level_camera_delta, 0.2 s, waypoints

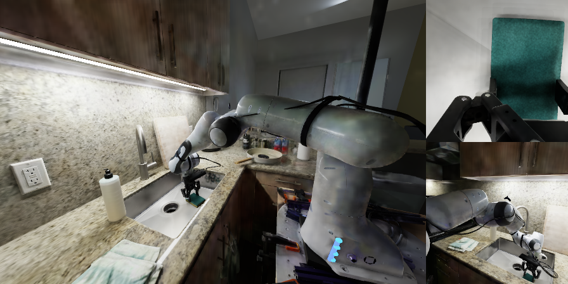R -138 575 783, 22 96 -15, -65 3 -76, 65. Camera 429, 0 24 97, 100 2 0

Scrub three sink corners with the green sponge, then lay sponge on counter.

R553490505503485504460
